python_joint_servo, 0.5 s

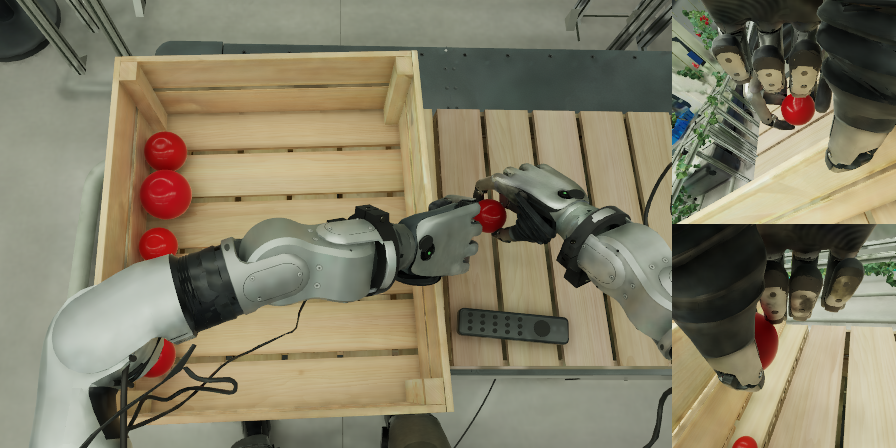R joints -19 -81 36 3 4 -15 4, 293 -249 411, -7 26 -96, -98 -20 1, 33, tips -7 -81 135, -10 -130 139, 3 -89 86, 15 -87 85, 32 -94 83. L joints -95 17 -81 13 47 -21 -17, 273 -159 449, 42 -4 -91, -15 -99 -3, 41, tips -2 75 135, -2 131 137, 9 87 86, 22 90 85, 38 96 78. Camera 138 -24 986, 29 -7 -95, -15 -99 3
right.servo_j([-0.330, -1.406, 0.622, 0.055, 0.072, -0.257, 0.070])
right.gripper.move(0.033)
right.move_thumb(-0.007, -0.081, 0.135)
right.move_index(-0.010, -0.130, 0.139)
right.move_middle(0.003, -0.089, 0.086)
right.move_ring(0.015, -0.087, 0.085)
right.move_little(0.032, -0.094, 0.083)
left.servo_j([-1.650, 0.298, -1.412, 0.225, 0.825, -0.364, -0.292])
left.gripper.move(0.041)
left.move_thumb(-0.002, 0.075, 0.135)
left.move_index(-0.002, 0.131, 0.137)
left.move_middle(0.009, 0.087, 0.086)
left.move_ring(0.022, 0.090, 0.085)
left.move_little(0.038, 0.096, 0.078)

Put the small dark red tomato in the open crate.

right.gripper.move(0.025)
right.move_thumb(-0.007, -0.080, 0.135)
left.servo_j([-1.656, 0.302, -1.400, 0.219, 0.811, -0.362, -0.294])
left.gripper.move(0.044)
left.move_thumb(-0.002, 0.076, 0.135)
left.move_index(-0.002, 0.130, 0.137)
